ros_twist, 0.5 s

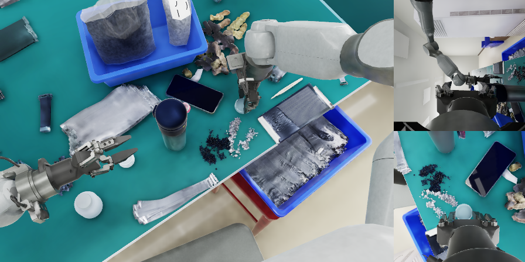R 541 -313 41, -2 6 -100, 99 -16 -3, 49. L 435 31 302, 4 -100 3, 0 -3 -100, 79. Camera 118 4 1064, 36 -14 -92, -37 -93 0

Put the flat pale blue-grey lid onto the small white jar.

right_twist: {linear: {x: -0.107, y: 0.145, z: 0.186}, angular: {x: 1.15, y: 0.18, z: 0.10}}
right_gripper: {position: 0.006}
left_twist: {linear: {x: 0.000, y: 0.000, z: 0.000}, angular: {x: 0.00, y: 0.00, z: 0.00}}
left_gripper: {position: 0.079}
